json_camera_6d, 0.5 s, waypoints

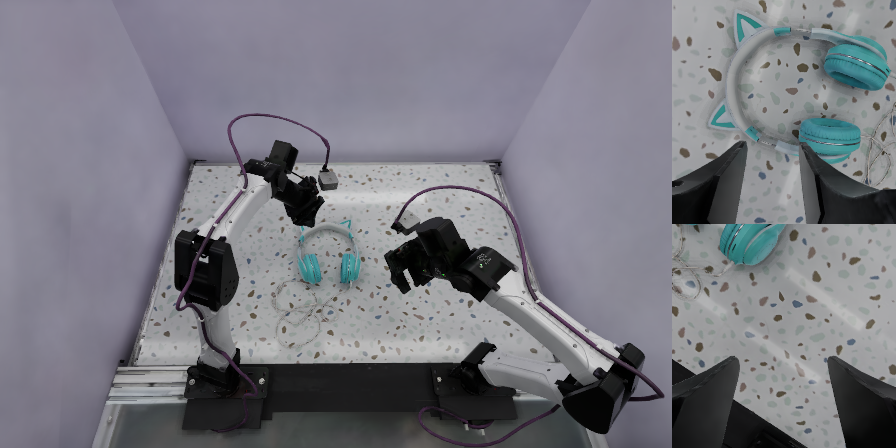R 168 110 840, -39 -1 92, 80 -49 34, 75. L -71 -20 964, 58 30 75, 33 76 -56, 41. Camera 965, 0 -55 -83
{"right": {"position": [0.168, 0.110, 0.840], "rotation": [-0.452, -0.869, -0.200, 0.802, -0.494, 0.336], "gripper": 0.075}, "left": {"position": [-0.071, -0.020, 0.964], "rotation": [0.742, -0.574, -0.345, 0.329, 0.761, -0.559], "gripper": 0.041}}

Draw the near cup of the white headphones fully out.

{"done": true}
